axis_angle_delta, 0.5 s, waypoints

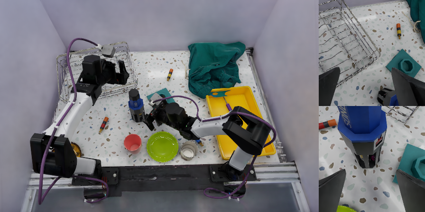R 268 63 100, 58 75 -32, 79 -61 1, 86. L 408 195 232, 83 -34 -44, -32 -94 13, 86. Camera -178 23 961, 49 -1 -87, -3 -100 0

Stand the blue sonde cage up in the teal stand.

right position: 0.2 1.4 1.8; rotation: 0.84 -0.47 0.28 3.4
left position: 0.0 0.0 0.0
